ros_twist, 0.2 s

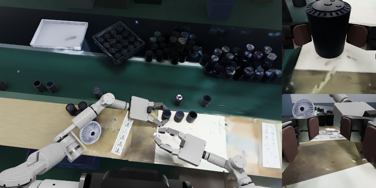R 378 -93 126, 35 94 -5, 93 -35 -4, 42. L 542 -163 35, 2 -92 -39, -100 0 -5, 38. Camera 19 -8 1278, 48 3 -88, 8 -100 1

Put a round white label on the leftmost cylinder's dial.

right_twist: {linear: {x: 0.103, y: -0.151, z: 0.052}, angular: {x: 0.01, y: 0.00, z: 0.02}}
right_gripper: {position: 0.042}
left_twist: {linear: {x: 0.000, y: 0.000, z: 0.000}, angular: {x: 0.00, y: 0.00, z: 0.00}}
left_gripper: {position: 0.026}
